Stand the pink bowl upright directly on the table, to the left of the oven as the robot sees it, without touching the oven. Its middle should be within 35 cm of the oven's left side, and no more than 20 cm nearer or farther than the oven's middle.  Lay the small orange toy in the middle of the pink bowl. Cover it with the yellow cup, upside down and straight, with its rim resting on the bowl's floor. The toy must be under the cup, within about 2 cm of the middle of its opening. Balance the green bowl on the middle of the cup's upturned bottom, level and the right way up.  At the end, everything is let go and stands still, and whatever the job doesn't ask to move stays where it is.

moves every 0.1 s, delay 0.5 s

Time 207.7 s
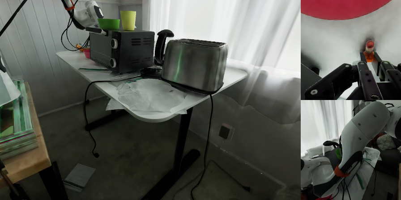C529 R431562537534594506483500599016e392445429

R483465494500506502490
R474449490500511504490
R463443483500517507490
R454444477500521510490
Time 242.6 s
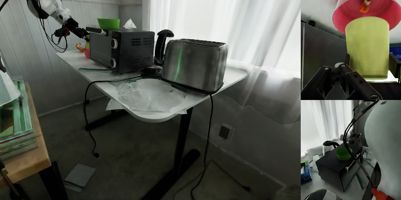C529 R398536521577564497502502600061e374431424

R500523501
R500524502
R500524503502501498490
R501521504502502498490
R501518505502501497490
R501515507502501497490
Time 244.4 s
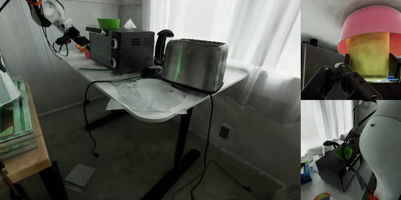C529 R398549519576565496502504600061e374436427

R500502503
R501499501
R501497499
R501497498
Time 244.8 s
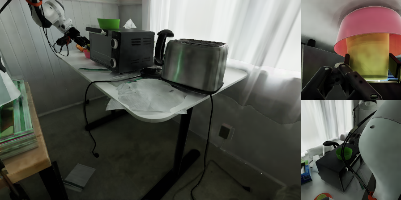C529 R398549520577564497502502600061e374437428

R501497497
R500498497
R500499497
R499499498
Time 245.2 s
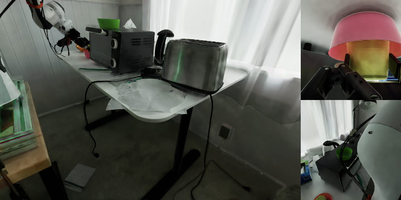C529 R398550522577564497503501600061e373439429

R499499498
R499499498
R499499498
R499499498
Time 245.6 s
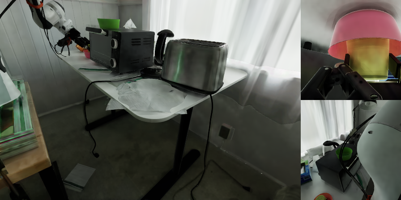C529 R398550522578563497503501600061e373439429

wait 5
R500499498500500500526
R500499498500500500526
R501499498500500500526
R500500499500500500520
R500500499500500500512
hold
hold
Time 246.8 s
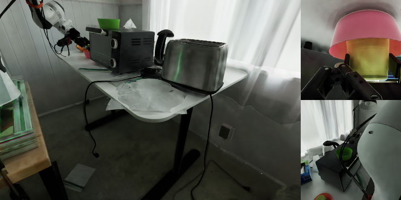C529 R398550522578563497503502600067e373439429

hold
hold
hold
hold
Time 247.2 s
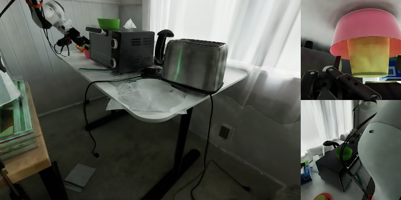C529 R398550521578563497503502600087e373438428

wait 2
R496490501
R492479501
R490460498499498502500
R488445494497497505500
R499439485493493511492
R512439477491490515492
R524443471489487519487
R530447469489485521494
R530451467489484522489
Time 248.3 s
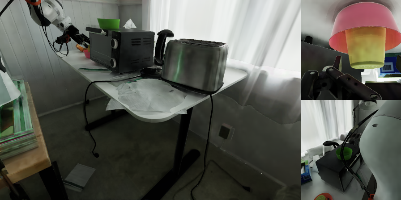C529 R396542522577563498502501600087e373433425

R528452467490484522494
R526456467490484522488
R526458467491484522493
R528463467491484521488
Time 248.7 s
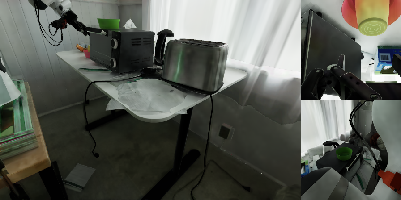C529 R400523517567574498491510599073e378420414

R530466467491483521494
R531473469492484520489
R530477472493485519494
R525483478495488515495
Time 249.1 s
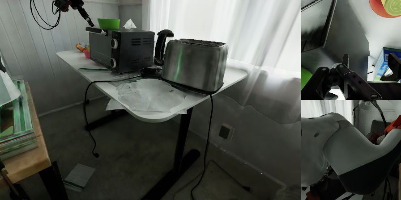C529 R410509508550587497475518595061e383408399

R523488480495489514494
R520491481495491512494
R519492483496492511500
R517492486496493509500
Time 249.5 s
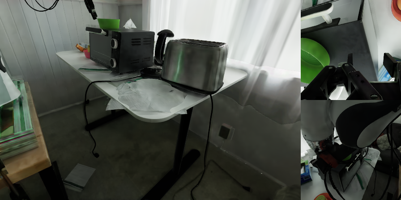C529 R420499497532595493458520588048e385402388

R514492489497495508500
R512492492498496507500
R510492496498496506500
R510492497499497505500
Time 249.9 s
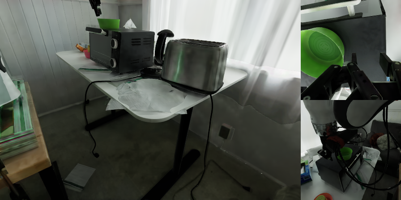C529 R427496491521597491447519583042e386401384

R510492498499497505500
R511493498499497505500
R511493498499498505500
R510493500499498505500
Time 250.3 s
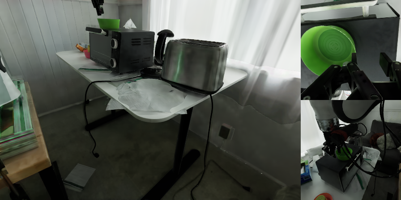C529 R430496487516598488442519580042e386400383

R508493503500499504500
R506494505500499503500
R504495506
R504495506
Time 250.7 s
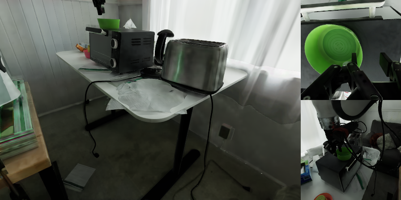C529 R432495485513598487440518578042e387400382

R504496506
R504497506
R504499505
R503502504
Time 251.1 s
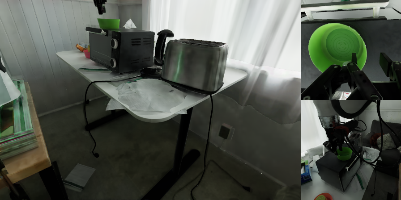C529 R433495484512598487439518577042e387400382

R501503503
R500502501
hold
hold
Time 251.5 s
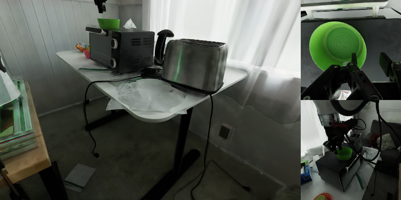C529 R433493485511599487438517577042e387400382

R499498499
R499498499
R499499499
R499499499
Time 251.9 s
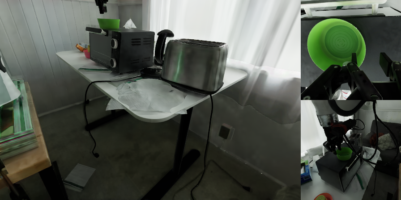C529 R434494485510599487438516577042e388401383

R499499499
R499499499
R499499499
R499499499
R499499499
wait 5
R500512497500500500494
R502524495500500500494
R503534495500500500493
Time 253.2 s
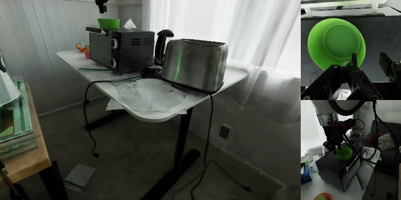C529 R434493485510599487438516577042e388401383

R505540496
R508536498
R509530500
R510521502502501498500
R509515503502501498500
R509510504502501497500
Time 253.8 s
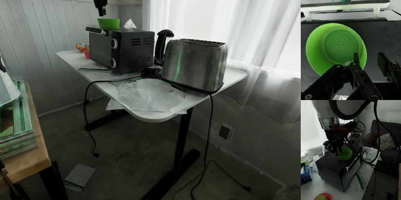C529 R433499483509599485438517576034e389401384

R509508504502501497500
R509507504502501497500
R509506504502501497500
R509506504502501497466
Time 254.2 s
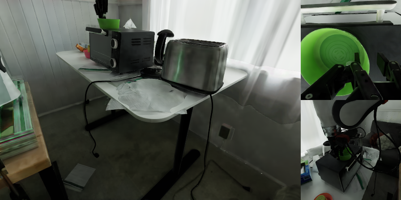C529 R433506482508599485437516576034e389402384

R509506503502501497466
R508505502501501498469
R506504501500501498478
R503502502500501499487
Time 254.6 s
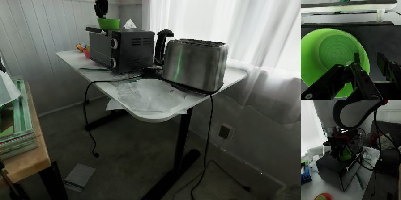C529 R433506482508599486437516576034e390402384

R501501502
R500501502
R499501502
R499501502
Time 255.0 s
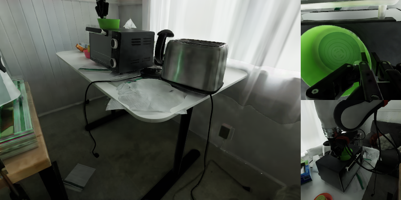C529 R435508483510599487438516577004e390402384

R499501502
R499501502
R499501502
R499501502
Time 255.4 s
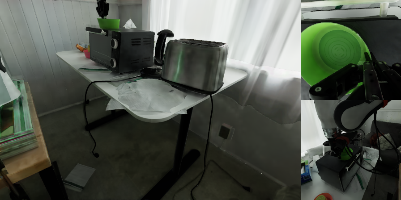C529 R435507483510599487439517577002e390402385

R499493502
R499484502
R499475501
R498469500
R497472497
R496477495
R494483493
R494487493
R494488492
R494489494
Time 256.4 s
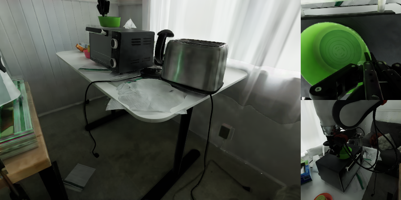C529 R436503485511599488439516578002e390402385

R495491496
R497495498
R499499499
R500502500
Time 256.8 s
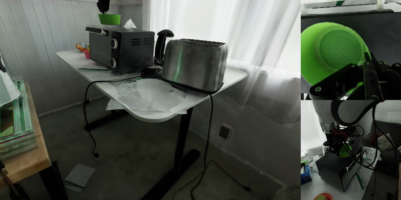C529 R436501484511599487440517578002e389401384

R501503500
R501503500
R501503500
R501503500
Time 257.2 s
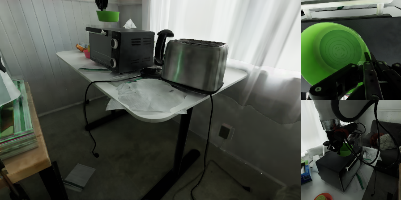C529 R435498483510599487439517578002e388401383

R501503500
R501503500
R501502500
hold
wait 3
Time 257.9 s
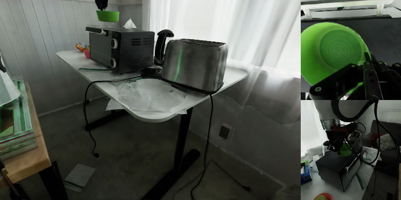C529 R435499483510599487439517577002e388401383

R492500510
R483500519
R474500529
R468499538
R465499542
R475499533
R478499532498502498498
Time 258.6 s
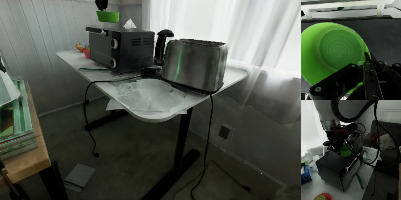C529 R434499484510599487438517577002e388401384

R479499533498503498498
R476498538498503497498
R481498532498502497498
R480498534498502496498
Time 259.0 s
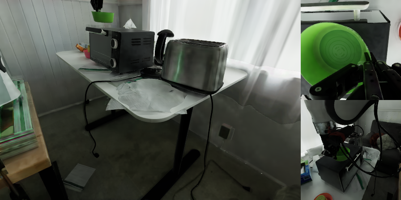C529 R423499493509599488437515576002e389403388

R479498535498502496498
R476498539498503496498
R481498533498503497498
R480503534499503497498
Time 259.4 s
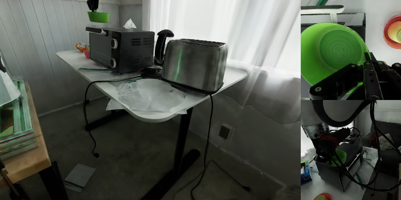C529 R415500501508599488437514576002e389406394

R480507536499503497498
R478511539499503496498
R483509532499503496498
R485517529499503496498
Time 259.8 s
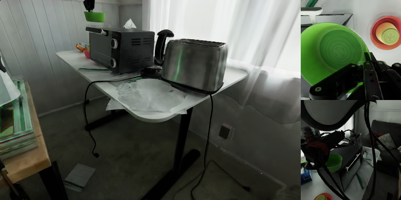C529 R406500510509599487436515576002e389410401

R488525527499503497498
R488532527499503497498
R492527523499503496498
R493530523500503496498
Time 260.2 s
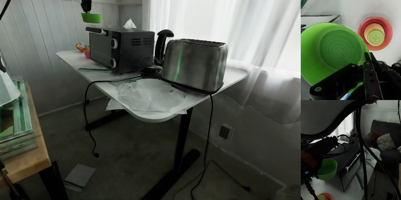C529 R399502518509599487436516576002e389416408

R493533523500503496498
R493537524501503496498
R496530522501502496498
R498530521502502496498
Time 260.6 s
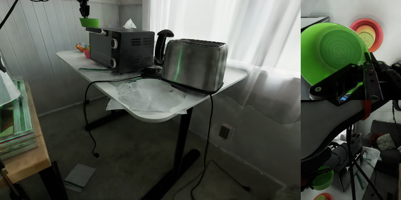C529 R394511523509599485436517575002e388422415

R499526519502502496498
R500523518502503496498
R501520516502503496498
R502515515503502495498
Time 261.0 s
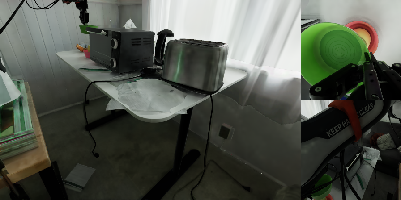C529 R390521527509598483437518575002e388428420

R504512513503502495498
R504510511502502495498
R505509510502502496498
R505509510502502496498
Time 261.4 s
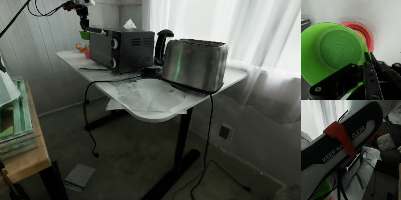C529 R388529529508598483437519575002e387433424

R505508510503502496498
R505507510503502496498
R505507509502502496498
R505505508502502496498
